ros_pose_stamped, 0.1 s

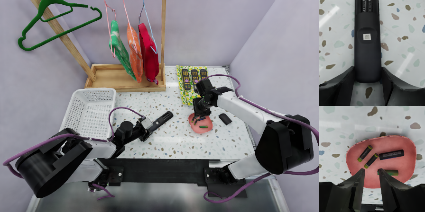R 309 -204 66, 21 1 -98, 10 -99 1, 24. L 238 86 19, 54 -71 -45, -79 -61 1, 47. Camera 29 26 703, 47 0 -88, 1 -100 0
right_pose: {position: {x: 0.3093, y: -0.2035, z: 0.0664}, orientation: {x: -0.993, y: -0.052, z: -0.108, w: 0.000}}
right_gripper: {position: 0.0236}
left_pose: {position: {x: 0.2381, y: 0.0856, z: 0.0188}, orientation: {x: 0.765, y: -0.376, z: 0.468, w: 0.234}}
left_gripper: {position: 0.0465}

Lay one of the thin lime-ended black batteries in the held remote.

right_pose: {position: {x: 0.3222, y: -0.1978, z: 0.0762}, orientation: {x: -0.966, y: 0.225, z: -0.127, w: 0.025}}
right_gripper: {position: 0.0228}
left_gripper: {position: 0.0005}
